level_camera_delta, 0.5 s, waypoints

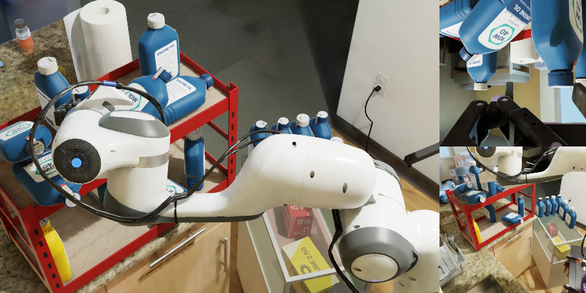R -247 755 854, -12 45 88, -99 -1 -13, 68. Camera 1315, 0 72 70, 100 0 0

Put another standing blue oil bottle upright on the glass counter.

R463491503500490498499
